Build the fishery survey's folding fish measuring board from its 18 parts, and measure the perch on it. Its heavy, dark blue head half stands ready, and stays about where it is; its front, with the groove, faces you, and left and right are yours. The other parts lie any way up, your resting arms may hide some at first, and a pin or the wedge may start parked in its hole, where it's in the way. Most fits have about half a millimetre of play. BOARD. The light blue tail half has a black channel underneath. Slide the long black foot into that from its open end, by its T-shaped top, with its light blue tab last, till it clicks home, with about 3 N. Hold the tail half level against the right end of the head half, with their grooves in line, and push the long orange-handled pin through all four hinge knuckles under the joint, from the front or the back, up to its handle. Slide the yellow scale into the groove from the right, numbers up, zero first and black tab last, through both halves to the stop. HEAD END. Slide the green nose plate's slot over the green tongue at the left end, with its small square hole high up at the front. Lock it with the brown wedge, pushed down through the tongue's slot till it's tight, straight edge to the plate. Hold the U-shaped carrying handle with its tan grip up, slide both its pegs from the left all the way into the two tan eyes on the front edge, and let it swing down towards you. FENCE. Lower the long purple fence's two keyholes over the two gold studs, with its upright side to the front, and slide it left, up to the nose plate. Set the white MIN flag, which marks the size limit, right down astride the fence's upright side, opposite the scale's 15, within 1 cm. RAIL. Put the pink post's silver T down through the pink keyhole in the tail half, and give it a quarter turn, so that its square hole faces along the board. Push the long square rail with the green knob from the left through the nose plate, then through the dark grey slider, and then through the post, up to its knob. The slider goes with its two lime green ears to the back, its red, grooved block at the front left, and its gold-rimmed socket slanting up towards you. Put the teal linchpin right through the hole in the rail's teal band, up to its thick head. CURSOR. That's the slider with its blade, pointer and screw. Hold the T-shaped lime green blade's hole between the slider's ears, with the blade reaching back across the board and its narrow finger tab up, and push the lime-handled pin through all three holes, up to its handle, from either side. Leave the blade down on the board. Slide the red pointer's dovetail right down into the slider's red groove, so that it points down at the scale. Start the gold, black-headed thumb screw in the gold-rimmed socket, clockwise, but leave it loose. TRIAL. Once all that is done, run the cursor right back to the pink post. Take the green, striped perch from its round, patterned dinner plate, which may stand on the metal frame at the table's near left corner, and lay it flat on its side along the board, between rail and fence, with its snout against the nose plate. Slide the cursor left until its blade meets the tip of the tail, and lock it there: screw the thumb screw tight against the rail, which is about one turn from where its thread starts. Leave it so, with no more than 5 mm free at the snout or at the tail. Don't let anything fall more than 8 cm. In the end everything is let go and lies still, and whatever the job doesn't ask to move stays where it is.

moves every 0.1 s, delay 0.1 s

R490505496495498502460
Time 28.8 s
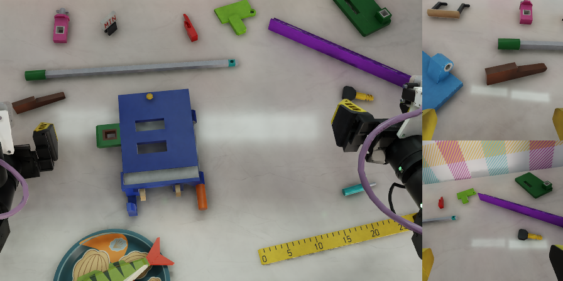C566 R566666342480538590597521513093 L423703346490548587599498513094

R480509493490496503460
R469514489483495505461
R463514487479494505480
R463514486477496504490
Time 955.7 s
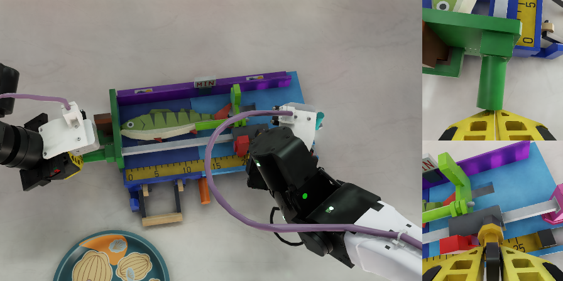C566 R529688333489568573598520497011 L454699329555582515528498404000

L501497502
L501497502
L501497502
L501497501
L501497501
R499500499499504505505 L501497501
R499500499498508510500 L501498501
R499500499498513514500 L501498501
R499500499497516517500 L501498501
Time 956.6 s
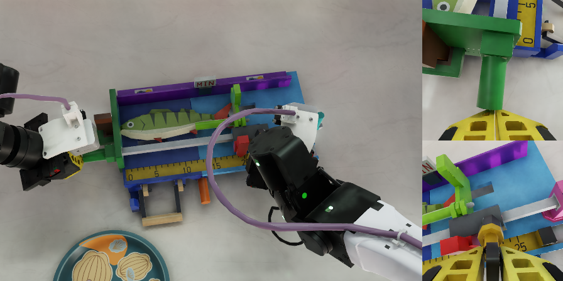C566 R529688333489568572597525492011 L454699329555582515528499404000

R499500500497517518500 L501498501
R499500500497518519500 L501498501
R500500500497518519500 L501498501
R500500500497519519500 L501498501
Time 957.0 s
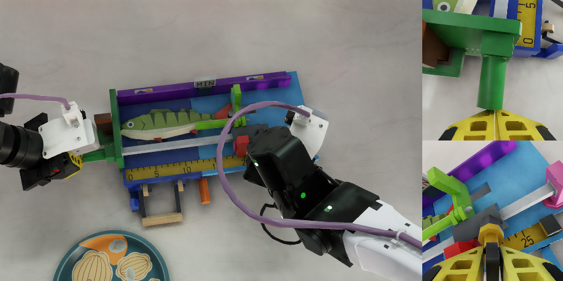C566 R529688333489568572589540476011 L454699329555582515528499404000

R500500500497519519500 L501498501
R500500500497519519500 L501499501
R500500500498519520500
R500501500498519520500
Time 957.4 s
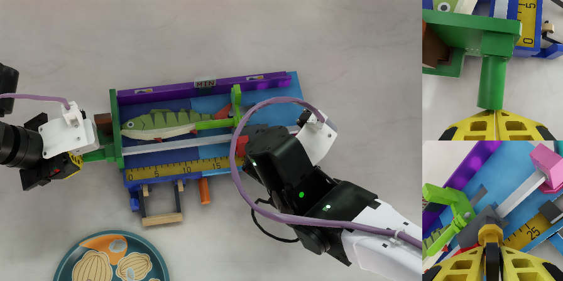C566 R529688333490568572574554460011 L454699329555582515528499404000

R500500500498519519500
R500500501497519519500
R500500501497519519500
R500500501497519519500
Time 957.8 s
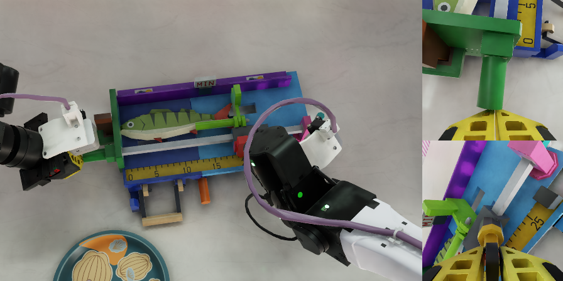C566 R528688333490569572554564446011 L454699329555582515528499404000

R500500501498519519500
R500500500498519519500
R501500500498518518500
R501500501498517516500
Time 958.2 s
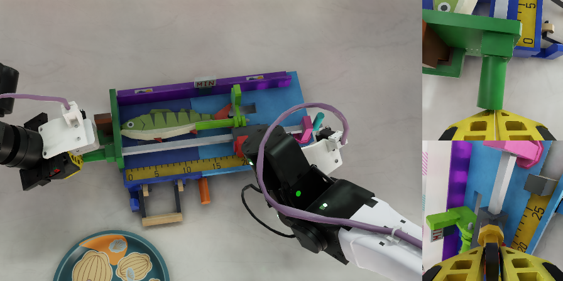C566 R528688333491569572531571436011 L454699329555582515528499404000

R501500501498512511500
R501501500499507506500
R501500500500504503500
hold
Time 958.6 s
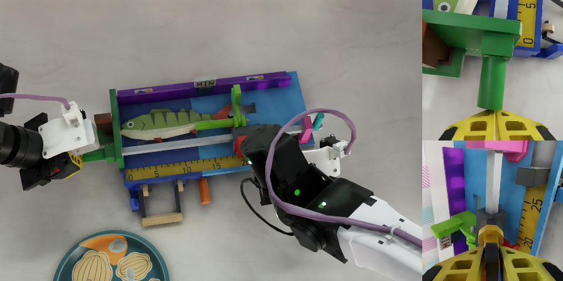C566 R528688333491569572516572432011 L454699329555582515528499404000

hold
hold
hold
hold
